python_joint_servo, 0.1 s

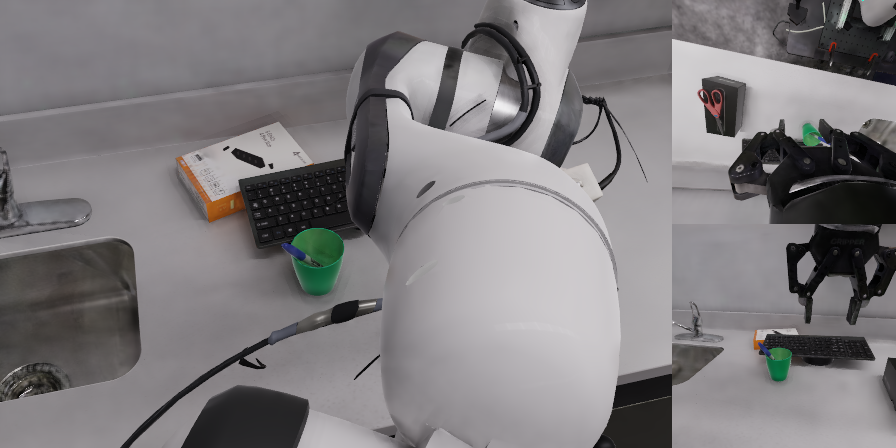R joints -3 -31 -35 -137 -11 115 -40, 335 -274 235, 13 6 -99, -16 99 4, 59. Camera -194 11 874, 66 -19 -72, -27 -96 1
arm.servo_j([-0.056, -0.546, -0.619, -2.390, -0.185, 2.012, -0.705])
arm.gripper.move(0.059)

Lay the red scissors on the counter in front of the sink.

arm.servo_j([-0.008, -0.400, -0.729, -2.294, -0.138, 2.069, -0.811])
